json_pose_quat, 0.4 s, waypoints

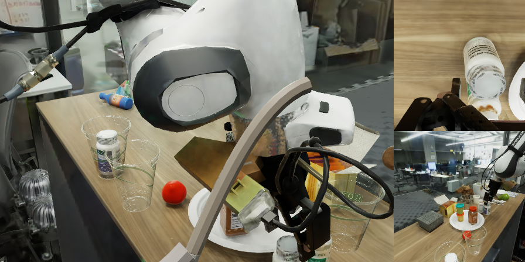R 547 -133 92, 24 0 -97, 0 100 0, 61. Camera 204 -490 472, 45 79 -42, 87 -50 0
{"arm": {"position": [0.547, -0.133, 0.092], "rotation": [0.122, 0.001, 0.992, -0.002], "gripper": 0.061}}

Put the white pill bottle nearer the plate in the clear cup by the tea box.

{"arm": {"position": [0.550, -0.133, 0.080], "rotation": [0.122, -0.001, 0.993, -0.001], "gripper": 0.060}}
